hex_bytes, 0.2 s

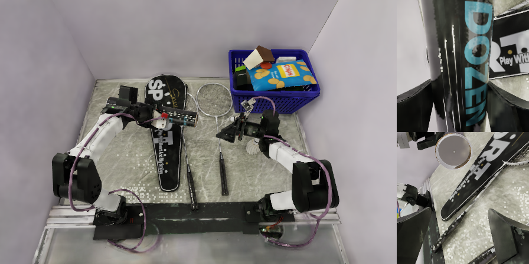R 113 763 469, -93 13 35, 34 65 68, 83. L -168 759 558, 61 65 45, -16 66 -74, 65. Camera 949, 2 85 52, 100 -2 0

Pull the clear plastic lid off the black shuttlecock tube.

7EC7B58D29107AE573000800800800800800800B54
